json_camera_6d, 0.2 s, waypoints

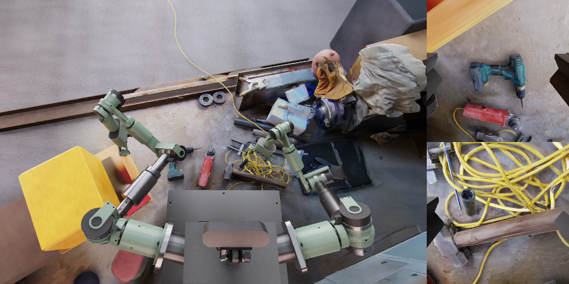R 269 85 1391, -4 36 93, 83 53 -17, 75. L -413 14 1153, -3 36 93, -1 -93 36, 75. Camera 1491, 1 -36 -93
{"right": {"position": [0.269, 0.085, 1.391], "rotation": [0.552, -0.769, 0.323, 0.833, 0.526, -0.170], "gripper": 0.075}, "left": {"position": [-0.413, 0.014, 1.153], "rotation": [-0.999, -0.003, -0.032, -0.009, -0.933, 0.360], "gripper": 0.075}}

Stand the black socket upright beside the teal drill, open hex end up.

{"right": {"position": [0.234, 0.090, 1.408], "rotation": [0.630, -0.722, 0.286, 0.777, 0.581, -0.242], "gripper": 0.075}, "left": {"position": [-0.413, 0.014, 1.153], "rotation": [-0.999, -0.003, -0.033, -0.009, -0.933, 0.360], "gripper": 0.075}}
